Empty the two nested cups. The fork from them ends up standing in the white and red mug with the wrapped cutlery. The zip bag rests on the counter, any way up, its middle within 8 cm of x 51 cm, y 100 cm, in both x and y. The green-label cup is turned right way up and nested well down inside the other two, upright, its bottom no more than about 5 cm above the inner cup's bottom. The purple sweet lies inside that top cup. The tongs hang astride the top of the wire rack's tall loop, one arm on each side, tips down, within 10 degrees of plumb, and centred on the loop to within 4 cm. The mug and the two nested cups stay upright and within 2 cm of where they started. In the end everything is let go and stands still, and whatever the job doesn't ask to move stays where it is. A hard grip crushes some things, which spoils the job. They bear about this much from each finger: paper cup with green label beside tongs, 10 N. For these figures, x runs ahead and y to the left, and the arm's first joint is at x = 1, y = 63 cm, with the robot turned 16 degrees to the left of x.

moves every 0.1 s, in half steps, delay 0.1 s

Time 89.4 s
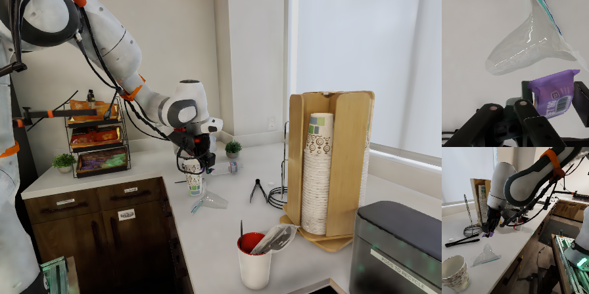C515 R481579473504597523446483582040e416467371

R486460565475544534490
R499476546481534524490
R500482550481534524490
R495486554479536526490
R497490542481530522490
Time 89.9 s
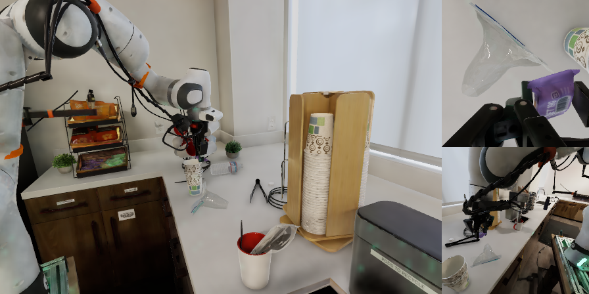C515 R475573484490598514467483593040e421471378

R491490554482532523490
R484492562480536527490
R489492553482532523490
R485496561484532525490e533562568
R483502568482534526490
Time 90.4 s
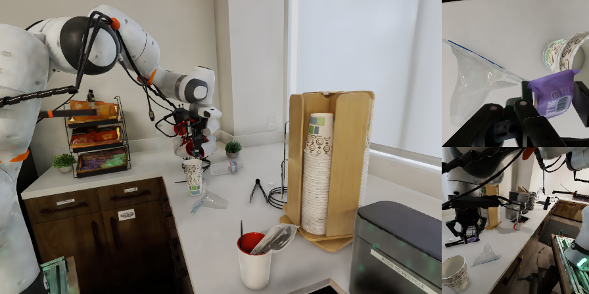C515 R468571496478597510485486598040e426479386

R487502557482532523490
R489508558483530520490
R494510552483528520490
R497510547483526518490
R501508539485524516490
